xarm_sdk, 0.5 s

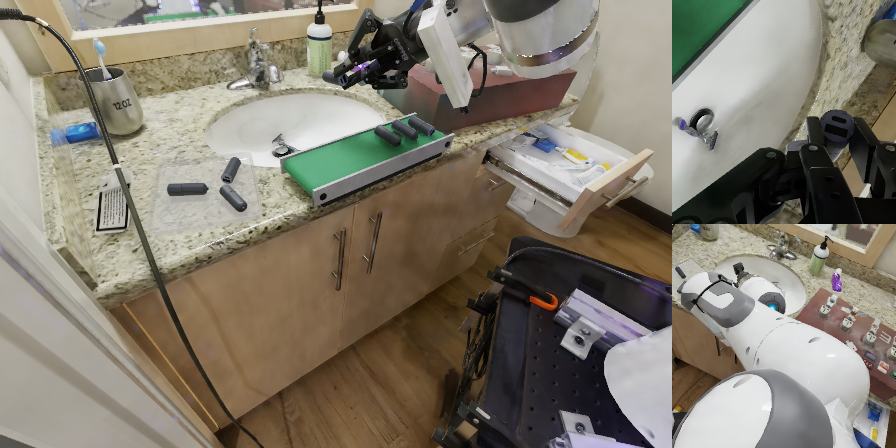R 200 547 149, -18 80 -58, -43 47 77, 21. Camera -309 314 354, 65 30 -70, 45 -89 4
arm.set_servo_cartesian([199.8, 547.4, 149.5, 126.6, 15.0, -156.6])
arm.set_gripper_position(209)

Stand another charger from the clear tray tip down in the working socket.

arm.set_servo_cartesian([293.8, 528.3, 186.7, 121.2, 0.1, -173.7])
arm.set_gripper_position(0)
